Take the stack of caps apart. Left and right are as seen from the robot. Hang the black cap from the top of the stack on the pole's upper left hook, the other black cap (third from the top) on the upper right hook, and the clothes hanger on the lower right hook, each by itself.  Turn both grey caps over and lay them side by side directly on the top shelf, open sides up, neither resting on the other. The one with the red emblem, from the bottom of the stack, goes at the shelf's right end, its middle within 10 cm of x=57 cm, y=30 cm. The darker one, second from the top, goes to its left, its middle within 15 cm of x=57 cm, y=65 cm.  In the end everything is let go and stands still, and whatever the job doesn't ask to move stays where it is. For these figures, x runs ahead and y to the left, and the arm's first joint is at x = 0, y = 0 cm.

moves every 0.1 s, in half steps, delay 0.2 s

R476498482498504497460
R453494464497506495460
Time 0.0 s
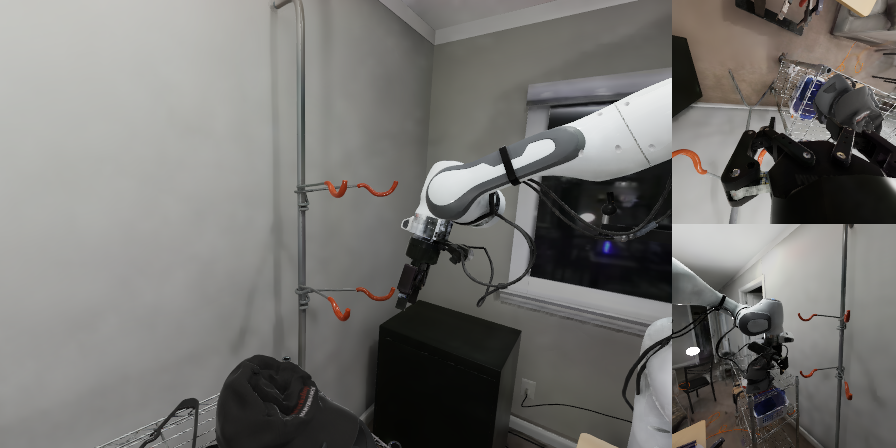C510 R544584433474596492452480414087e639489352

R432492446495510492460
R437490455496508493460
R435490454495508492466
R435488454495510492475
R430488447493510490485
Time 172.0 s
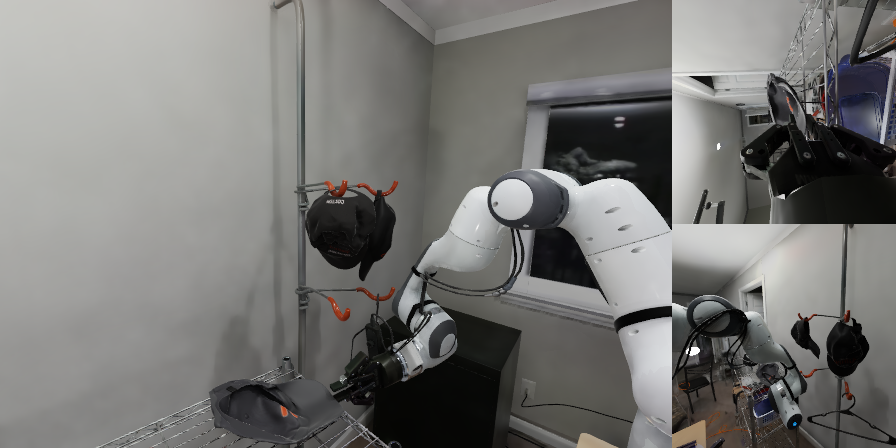C510 R504630421412516455516599504028e597513404

R596454543496502505540
R596424538498502504540
R591400534498502504532
R563414517498502504523
R536438501499502503514
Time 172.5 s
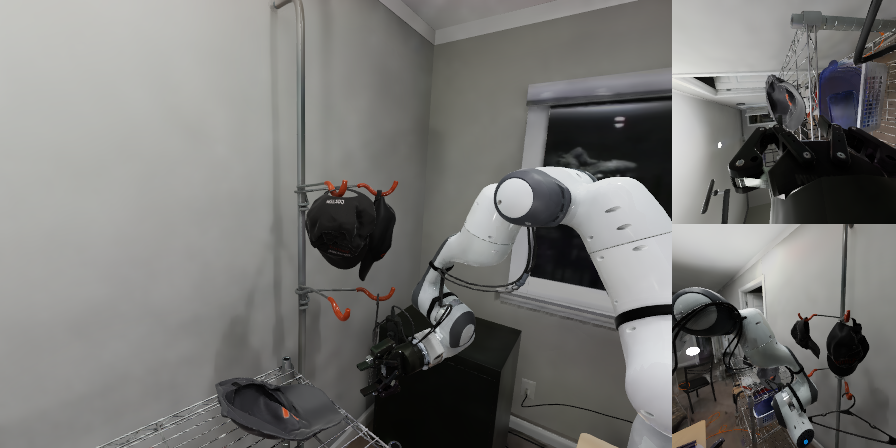C510 R521624432412516455516599503073e603511405

R516466487499500503505
R506484480
R505492482
R503492486
R502492489
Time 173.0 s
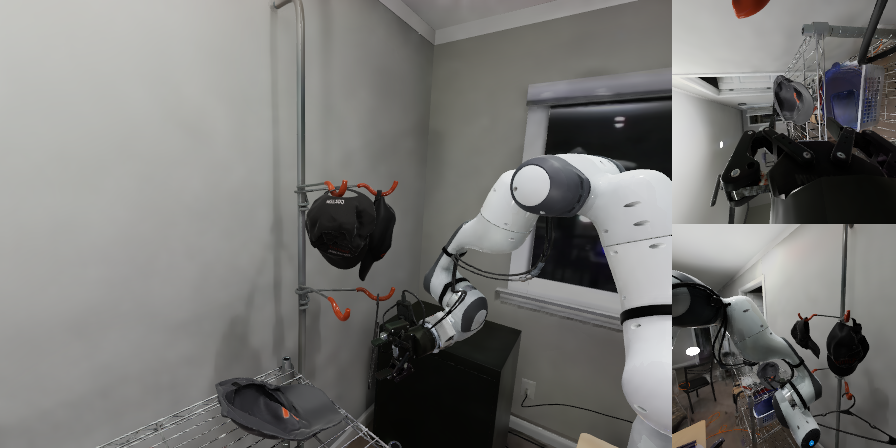C510 R525618433412516456516599504087e608506401

R501492494
R501492497
R500494500
hold
hold
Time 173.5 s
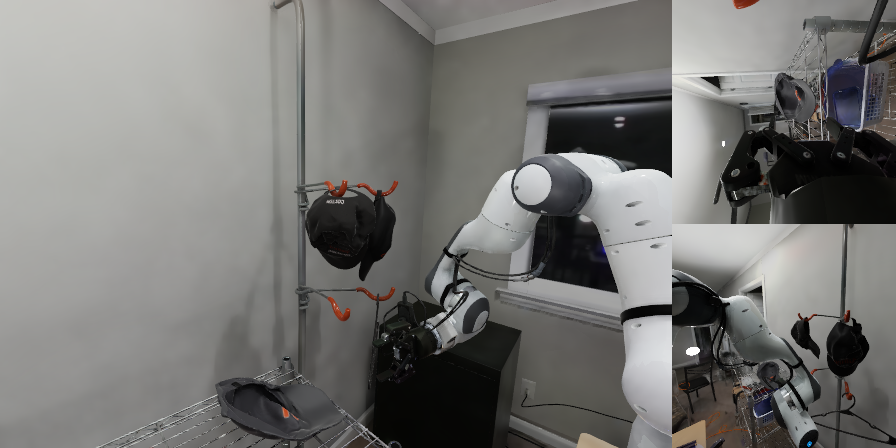C510 R526617432412514455515599503087e608506401

hold
hold
hold
hold
hold
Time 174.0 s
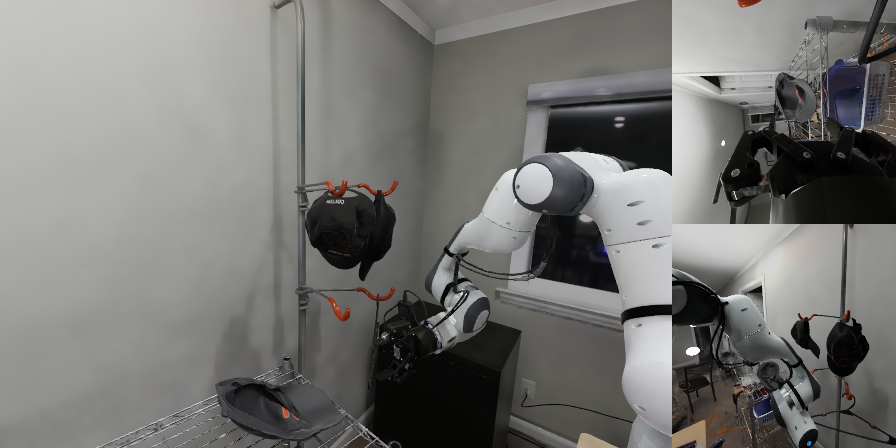C510 R526616431412514455514599503087e608506401

hold
hold
hold
hold
hold
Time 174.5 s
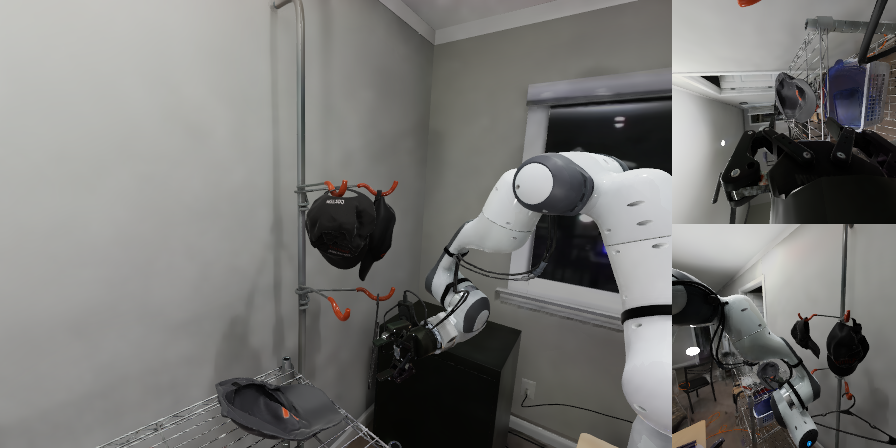C510 R526616431412514455514599503087e608506401

hold
hold
hold
hold
hold
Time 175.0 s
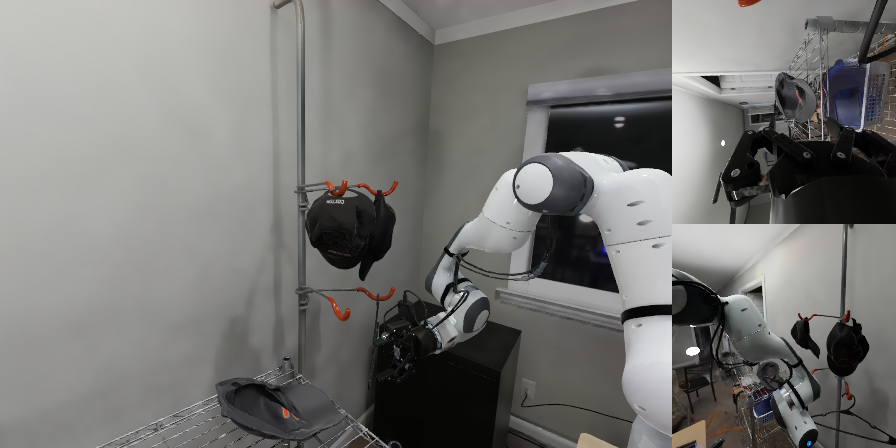C510 R526616431412514455514599503087e608506401

hold
hold
hold
hold
hold
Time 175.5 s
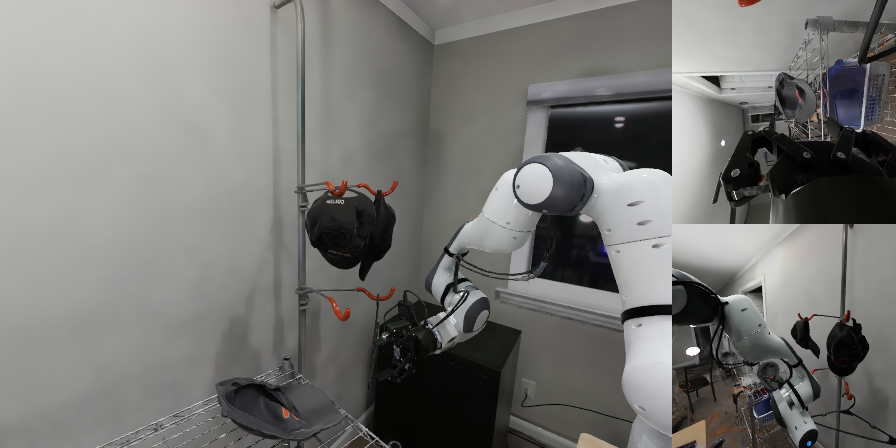C510 R526616431412514455514599503087e608506401

done
